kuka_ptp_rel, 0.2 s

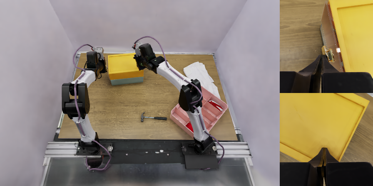R joints 35 132 122 -28 1 -1, 508 55 164, 65 45 -61, 58 -82 0, 0. L joints 1 109 74 0 10 -4, 520 280 121, 81 -16 -57, -9 -98 15, 0. Camera -156 50 961, 49 -1 -87, 0 -100 1

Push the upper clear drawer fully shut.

L: PTP_REL {A1 0.09, A2 0.10, A3 0.09, A4 0.00, A5 0.10, A6 0.05}
